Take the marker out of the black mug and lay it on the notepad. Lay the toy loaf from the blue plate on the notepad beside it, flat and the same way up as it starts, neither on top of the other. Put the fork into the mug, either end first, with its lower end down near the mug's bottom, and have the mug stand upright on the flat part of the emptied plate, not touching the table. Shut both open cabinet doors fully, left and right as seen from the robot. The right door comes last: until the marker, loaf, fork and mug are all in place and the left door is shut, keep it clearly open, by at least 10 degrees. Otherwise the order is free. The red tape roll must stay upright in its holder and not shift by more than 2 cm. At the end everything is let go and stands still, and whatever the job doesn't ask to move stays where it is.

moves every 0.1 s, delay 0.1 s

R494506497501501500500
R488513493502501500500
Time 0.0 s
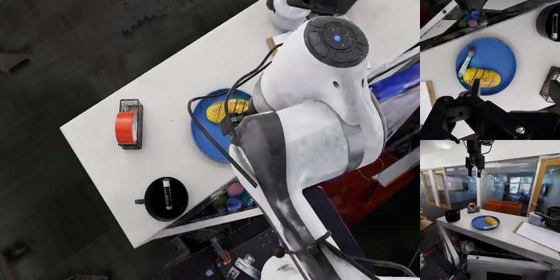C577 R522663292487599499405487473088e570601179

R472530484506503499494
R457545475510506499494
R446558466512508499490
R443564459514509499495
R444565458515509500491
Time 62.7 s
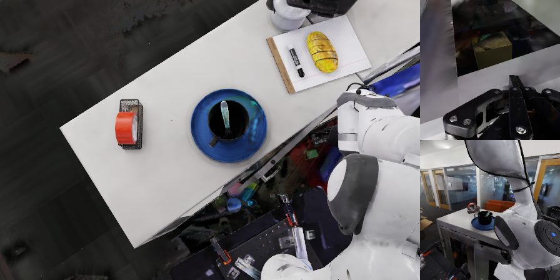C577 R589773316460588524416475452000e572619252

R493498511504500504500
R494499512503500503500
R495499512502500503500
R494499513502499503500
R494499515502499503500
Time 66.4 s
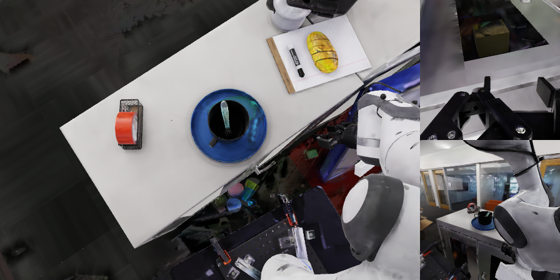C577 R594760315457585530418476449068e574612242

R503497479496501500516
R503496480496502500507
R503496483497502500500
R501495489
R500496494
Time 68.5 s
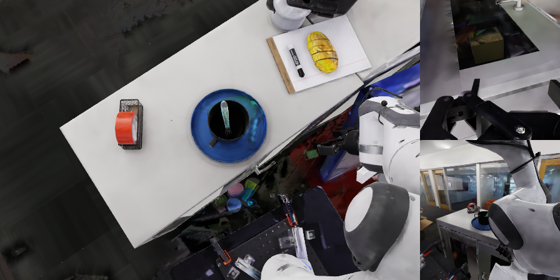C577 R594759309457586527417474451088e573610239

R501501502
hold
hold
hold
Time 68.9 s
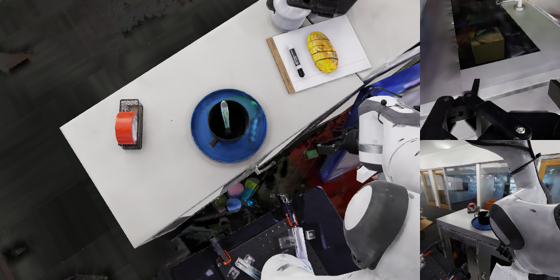C577 R594759309457586527417474451088e573610239

done
